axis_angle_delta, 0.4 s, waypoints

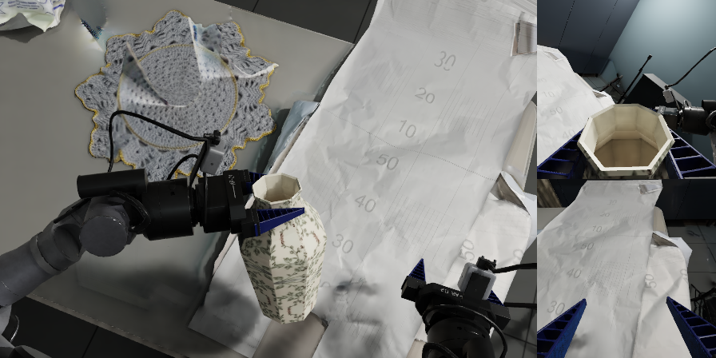R 444 -217 156, 81 13 -57, 14 -99 -3, 103. L 406 74 295, 58 -82 -2, -68 -49 55, 71. Camera 150 -7 1053, 32 16 -93, 43 -90 0

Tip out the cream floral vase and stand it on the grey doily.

left position: 0.7 -7.1 0.6; rotation: -0.34 0.40 -0.85 11.9; gripper: 3.1
